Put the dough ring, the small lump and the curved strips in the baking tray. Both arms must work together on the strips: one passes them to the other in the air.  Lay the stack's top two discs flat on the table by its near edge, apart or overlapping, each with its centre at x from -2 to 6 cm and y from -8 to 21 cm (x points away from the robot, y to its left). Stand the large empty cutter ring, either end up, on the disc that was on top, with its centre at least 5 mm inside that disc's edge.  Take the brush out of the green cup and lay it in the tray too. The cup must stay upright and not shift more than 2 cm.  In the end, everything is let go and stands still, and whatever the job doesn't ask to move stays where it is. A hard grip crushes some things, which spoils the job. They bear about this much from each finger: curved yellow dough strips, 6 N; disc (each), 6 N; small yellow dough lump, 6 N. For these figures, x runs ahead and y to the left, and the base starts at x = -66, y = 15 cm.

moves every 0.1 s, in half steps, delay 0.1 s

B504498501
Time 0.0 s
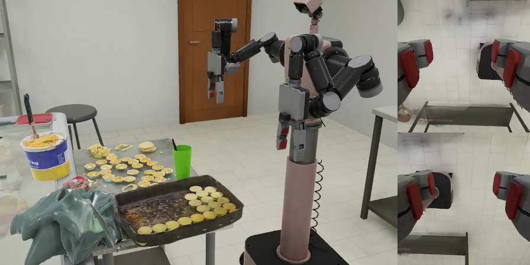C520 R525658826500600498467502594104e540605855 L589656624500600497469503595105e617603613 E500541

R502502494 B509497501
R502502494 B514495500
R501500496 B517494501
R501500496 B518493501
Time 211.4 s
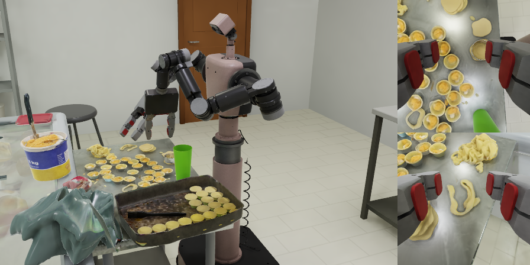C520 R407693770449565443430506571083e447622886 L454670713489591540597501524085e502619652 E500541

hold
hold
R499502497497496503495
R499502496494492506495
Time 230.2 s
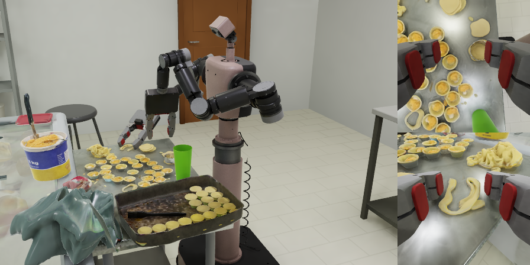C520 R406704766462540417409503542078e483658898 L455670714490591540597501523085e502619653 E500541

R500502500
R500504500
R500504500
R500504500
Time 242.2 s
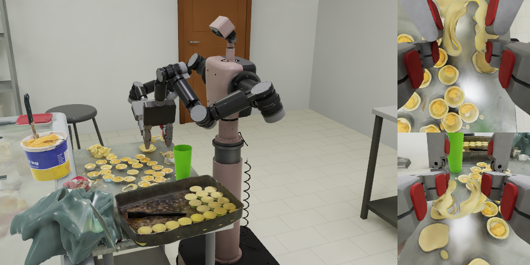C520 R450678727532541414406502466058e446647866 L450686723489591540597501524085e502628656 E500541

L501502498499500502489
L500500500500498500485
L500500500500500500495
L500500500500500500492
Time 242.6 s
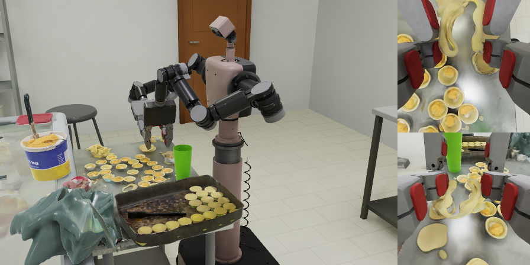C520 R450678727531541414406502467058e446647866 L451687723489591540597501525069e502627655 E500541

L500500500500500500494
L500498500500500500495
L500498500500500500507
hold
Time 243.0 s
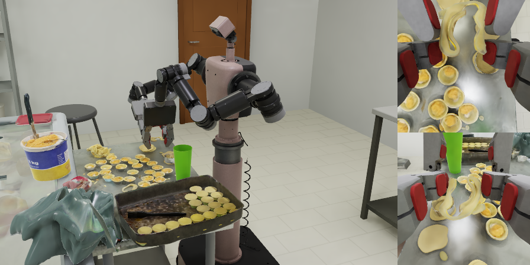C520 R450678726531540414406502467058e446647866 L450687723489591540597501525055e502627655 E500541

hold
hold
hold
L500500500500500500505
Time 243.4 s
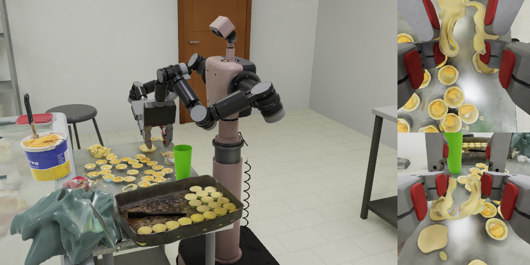C520 R450678726531540414406502467058e446647866 L450687723489591540597501525056e502627655 E500541

hold
hold
hold
hold
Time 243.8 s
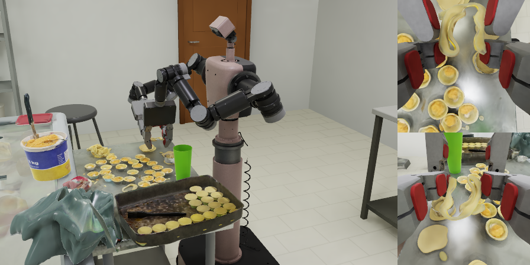C520 R450678726531540414406502467058e446648866 L450687723489591540597501525056e502627655 E500541

hold
hold
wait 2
R500498500500500500518 L502500501
R500498500500500500518 L502498501
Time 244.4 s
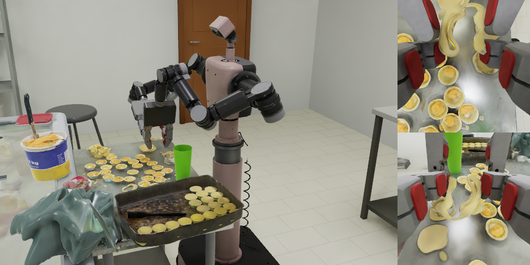C520 R450678726531540414406502467063e446648866 L450687723489591540597501525056e502627654 E500541

R500500500500500500526
R500500500500500500520
R496498511500500500509 L501494498
R492496523 L501486498
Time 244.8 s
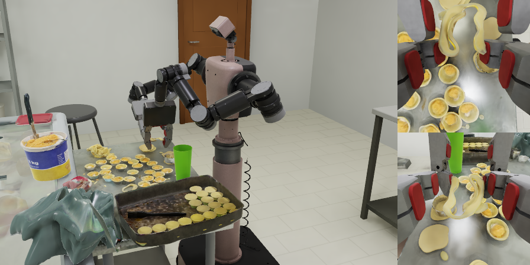C520 R450678727532540414406502466093e446647867 L450687722489591539597501525056e502627654 E500541

R492498523 L501484498
R487476536 L503472492
R484454552 L503460491
R486434540500500500508 L502446488
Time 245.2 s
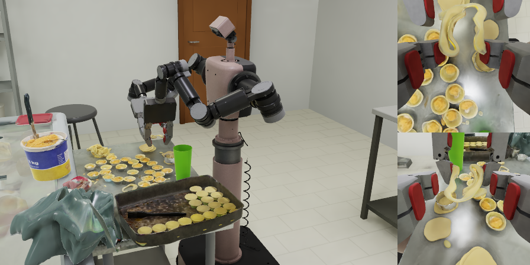C520 R448675734532541414406502466095e447645870 L451682721488591540597502525056e502624654 E500541

R491422520500500500508 L503438486
R495436509500500500505 L503434486
R495456507 L503434484
R499478504 L503456491
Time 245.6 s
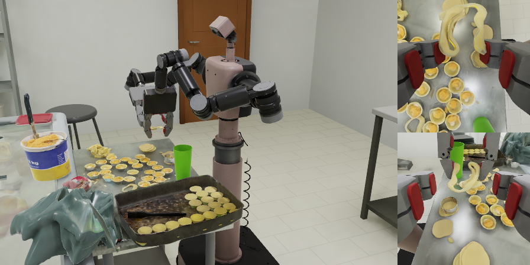C520 R446661738532540414406502466104e445638874 L451670719489591540597501525056e502615654 E500541

R499494502 L501478496
L501486496
L501488496
L501490498e498498523
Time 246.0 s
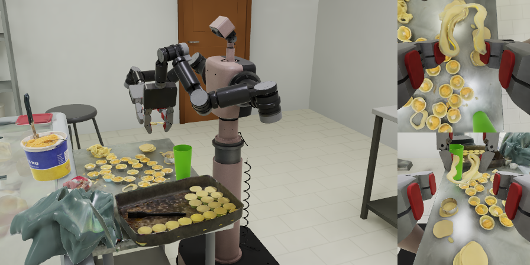C520 R446659738531540414406502467105e445637874 L452665718488591540597501525056e502611654 E500541

L501490498e498502531
L501490503
L502492501
L501492498
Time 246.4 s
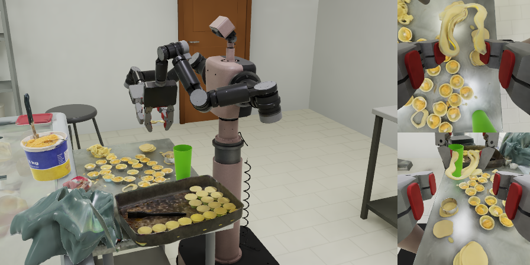C520 R446659738532540414406502467105e445637874 L452663717489591540597501525056e502611658 E500541

L499494497e500502532
L499496502e501502528
L503494503
L503494499
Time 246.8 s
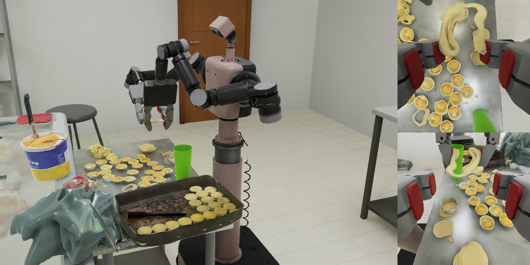C520 R446659738532540414406502467105e445637874 L452662717488591540597502525056e502612662 E500541

L500494500
L500496500e501502522
L500496500
L502494501
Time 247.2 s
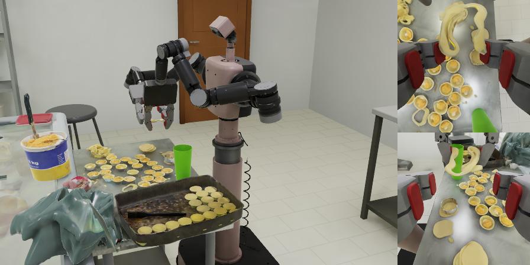C520 R446659738532540414406502467105e445637874 L452661717489591540597501524056e502612664 E500541

L501494498
L500494500e500490494
L500494500e500490494
L501492496
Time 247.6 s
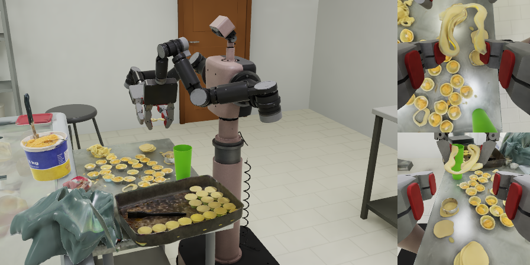C520 R446659738532540414406503466105e445637874 L453660717489591540597501524056e502611665 E500541

L500494500
hold
hold
hold
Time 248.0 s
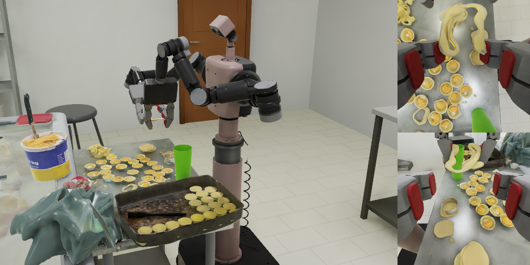C520 R446659738532540414406503466105e445636874 L453660717489591540597501525056e502611665 E500541

hold
L498502489e500502494
L489512460498494499500e498508476
L481522421499488497500e500516451
L480534381497486497500e502522427
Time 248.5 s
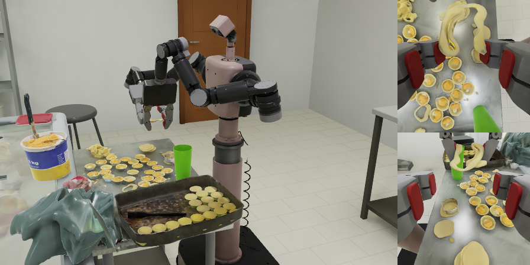C520 R446659739532540414406503466105e445637874 L451661711488591539596501527056e502612662 E500541

L483544350495482496500e508528410
L491552325493478495500e519530398
L508556308491476495500e530532390
L527556300489476494500e541528387
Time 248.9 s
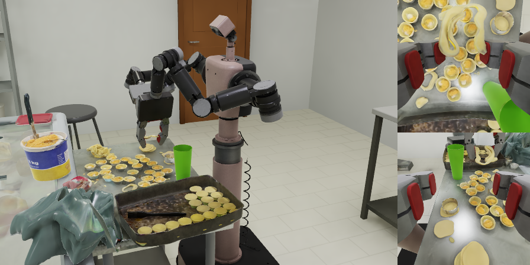C520 R446659739532540414406503466105e445637874 L448671678485593534592500540056e505617643 E500541

L544554299488478492500e552524393
L559548307486480491500e558516401
L570538323486480491500e563512410
L575530346488482492500e562508424
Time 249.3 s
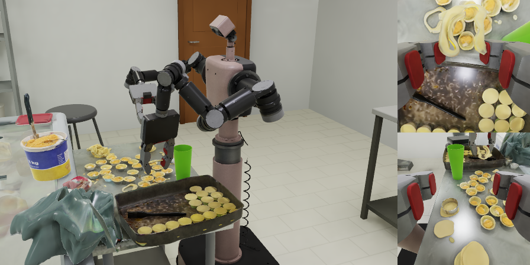C520 R446659739532540414406503466105e445637874 L458681637486596523584500554056e515622622 E500541

L569522374489486494500e557506439
L555514409491490495500e544502458
L536508447495494496500e525498477
L515502480e510498491
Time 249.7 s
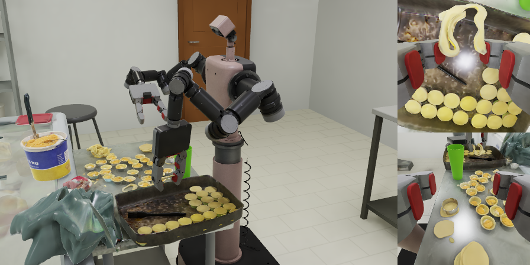C520 R446659738532540414406503466105e445637874 L471686614488598514579500561056e526623610 E500541

L503500497
hold
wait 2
L498522499e504514501
L496572499e515550501
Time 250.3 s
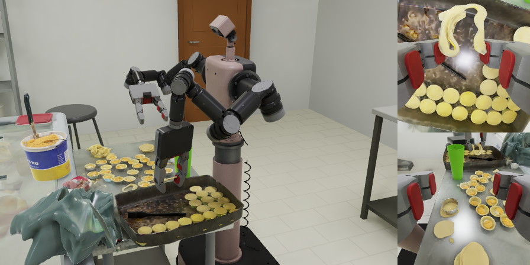C520 R446659738532540414406503466105e445637874 L472687612489598514579500562056e528625609 E500541

L502608501e525574500
L508592503e525562500
L508544501e513528500
L503510499
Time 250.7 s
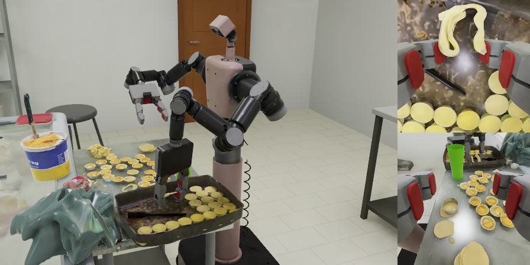C520 R446659738532540414406503466105e445636874 L472704613489598515579499561056e531635609 E500541

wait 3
L500500500
L500502500
L500502500498500499511
L500500500498500499511
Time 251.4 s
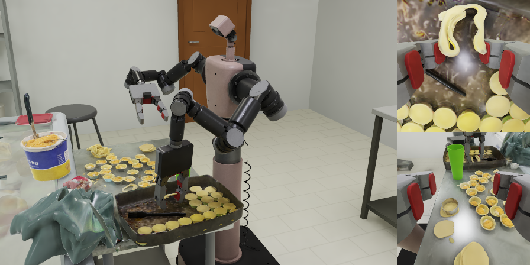C520 R446659738532540414406503466105e445636874 L472704613489598515579500561060e531636609 E500541

L500500500500500500512
L500500500500500500512
L502486501
L500472500
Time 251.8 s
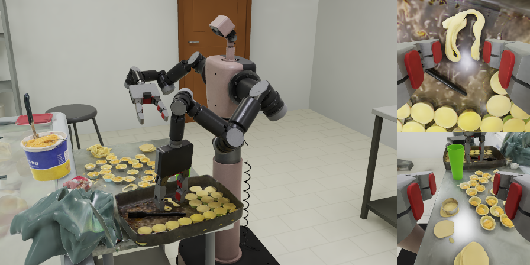C520 R446659738532540414406503466105e445636874 L472704613489598514579500561075e531635609 E500541

L498448499
L500430500500500500506
L497416501
L497410501
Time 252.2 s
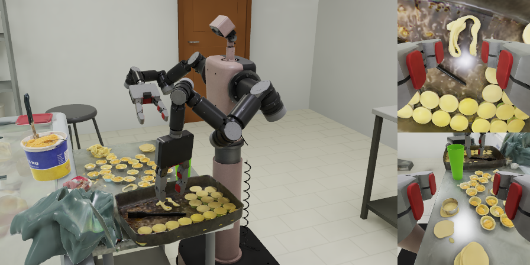C520 R446659738532540414406503466105e445636874 L473692612489599514579500561074e528628609 E500541

L496414499
L496420499
L498440499499500502507
L498458499
